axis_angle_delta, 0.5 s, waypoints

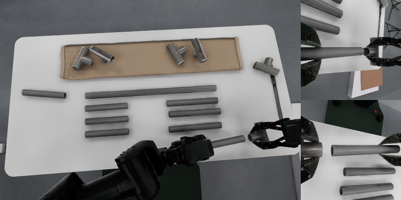R 343 -376 73, -8 51 -86, 99 15 0, 32. L 312 -192 75, 11 -74 -66, -98 -18 4, 26. Camera 318 39 842, 22 -3 -97, -2 -100 3

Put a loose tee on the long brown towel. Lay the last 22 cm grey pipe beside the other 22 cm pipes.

right position: 12.3 2.5 0.2; rotation: 0.13 -0.02 -0.99 32.6; gripper: 0.0
left position: -0.2 0.0 -0.1; rotation: -0.24 0.96 -0.17 0.3; gripper: 0.0
